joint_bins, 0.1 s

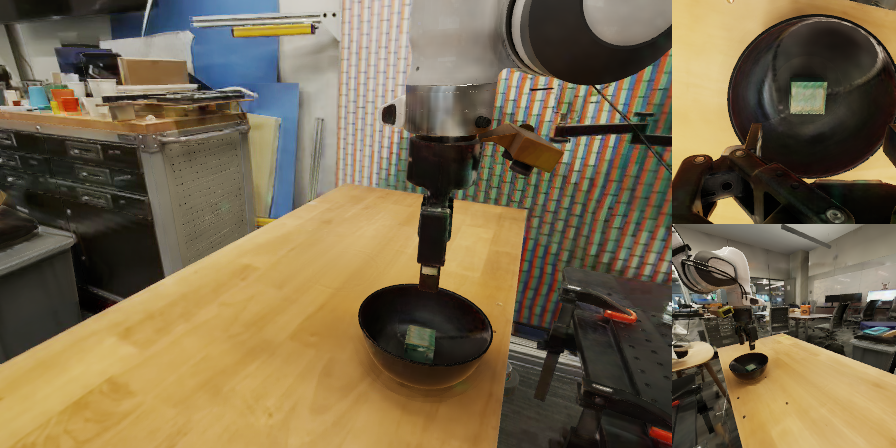R joints 10 -2 8 -150 0 147 8, 409 130 134, -1 0 -100, -16 99 0, 84. Camera 337 530 355, 42 -83 -38, -89 -46 1

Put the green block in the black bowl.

128 128 128 128 128 128 128 255
